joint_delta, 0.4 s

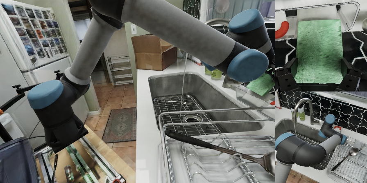R joints -234 -47 80 -162 -72 176, 669 -557 150, 60 -30 -74, 62 76 19, 66. Camera -40 -552 378, 60 68 -43, 70 -70 -12

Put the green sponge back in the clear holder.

R498528532442500498460
